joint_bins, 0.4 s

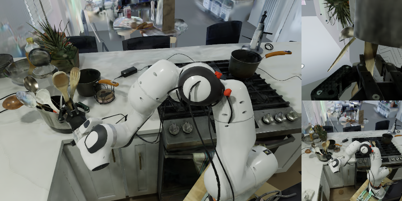R joints -23 29 53 -123 -152 94 141, 722 184 187, 94 -25 25, 25 97 1, 22. Camera 6 438 756, 50 -58 -65, -75 -66 0

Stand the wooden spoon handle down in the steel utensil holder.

140 125 115 129 132 129 133 0
